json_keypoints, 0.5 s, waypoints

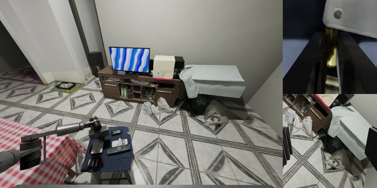R 351 -514 763, 88 1 -47, 31 -77 57, 72. L 534 347 6, 8 4 -100, -35 94 2, 9. Base. Camera 80 1 822, 81 1 -58, 0 -100 -1
{"right": {"points": [244.4, -515.4, 818.9, 336.4, -479.1, 736.9, 364.6, -549.4, 788.8]}, "left": {"points": [525.4, 341.3, 125.1, 529.3, 360.2, 5.8, 539.6, 333.1, 5.3]}, "base": [0.0, 0.0, 0.000]}

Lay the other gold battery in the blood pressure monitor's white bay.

{"left": {"points": [523.3, 336.0, 198.5, 528.0, 352.9, 79.1, 536.4, 330.5, 78.7]}, "base": [0.0, 0.0, -0.001]}
